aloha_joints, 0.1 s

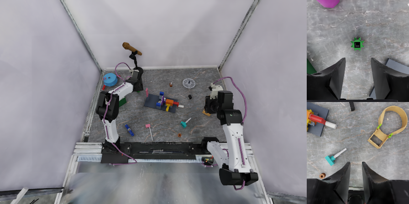R joints -1 45 57 -56 -4 -3, 213 -293 233, 71 7 -70, 8 -100 -1, 23. L joints -19 112 80 -21 -18 -22, 464 182 83, 64 10 -77, 15 -99 -1, 46. Camera -173 0 971, 50 5 -87, 1 -100 -5
[-0.339, 1.963, 1.403, -0.368, -0.313, -0.377, 0.54, -0.012, 0.791, 0.998, -0.980, -0.074, -0.045, 0.27]

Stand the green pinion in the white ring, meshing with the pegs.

[-0.312, 2.013, 1.426, -0.340, -0.283, -0.353, 0.55, -0.014, 0.800, 1.017, -0.993, -0.071, -0.053, 0.27]
